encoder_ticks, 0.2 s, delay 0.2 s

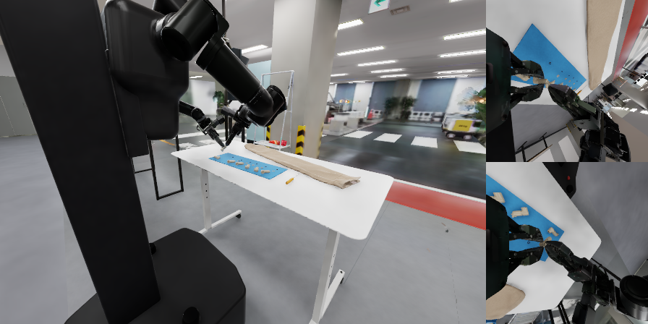R joints -51 -21 69 -92 7 15 57, 409 136 100, -5 64 -76, 81 48 35, 12. L joints -51 57 -71 -78 64 30 -60, 403 167 77, -8 -87 -49, -70 -30 65, 15. Camera -281 -703 361, 66 67 -33, 71 -70 0
1464,1808,2832,1004,2128,2221,2697,12,1465,2696,1238,1155,2771,2386,1367,15

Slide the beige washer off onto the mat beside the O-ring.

1463,1801,2828,994,2124,2227,2702,8,1465,2696,1238,1155,2771,2386,1367,0
